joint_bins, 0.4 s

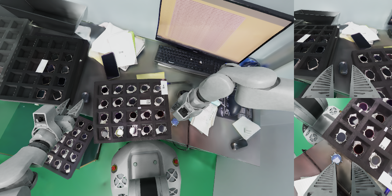R joints 62 -43 -139 -103 26 -7 52, 452 -163 68, -9 14 -99, 82 57 0, 45. L joints 62 16 -17 -138 -10 77 -18, 540 324 104, 76 -8 -64, -11 -99 0, 52. Base. Head -16 52. Camera 354 28 705, 29 -7 -95, -8 -100 5

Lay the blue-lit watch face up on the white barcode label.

132 113 124 116 117 144 132 100 128 128 128 128 128 128 128 115 128 128 128 128 128
